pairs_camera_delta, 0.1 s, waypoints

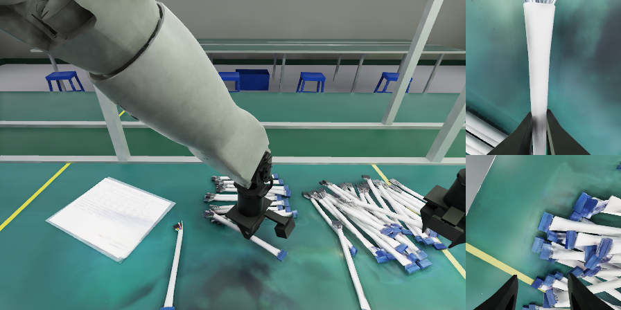R 438 172 489, 0 84 54, -57 -44 69, 44. L 38 196 577, -1 84 54, -59 43 -68, 12. Base. Camera 532, 0 -84 -54

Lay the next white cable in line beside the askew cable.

R: position x=+1 y=-1 z=+0 rotation rx=+0.2 ry=+0.2 rz=-0.2 grip=-1 | L: position x=-11 y=+3 z=-3 rotation rx=+0.1 ry=+3.5 rz=+2.1 grip=-12 | base forward=+0 left=+0 turn_left=+0.0
